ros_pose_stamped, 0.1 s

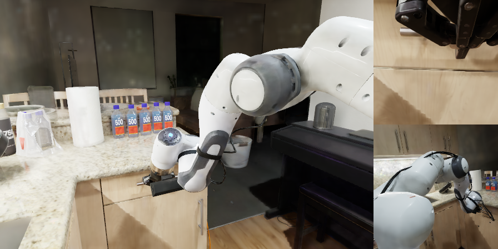R 802 172 -104, 61 -5 -79, -6 -100 2, 0. Camera 1 427 358, 87 -43 -24, -45 -89 -1
pose: {position: {x: 0.8018, y: 0.1719, z: -0.1039}, orientation: {x: 0.945, y: -0.024, z: 0.325, w: 0.018}}
gripper: {position: 0.0000}

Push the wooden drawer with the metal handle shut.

pose: {position: {x: 0.8130, y: 0.1666, z: -0.1008}, orientation: {x: 0.945, y: -0.038, z: 0.324, w: 0.017}}
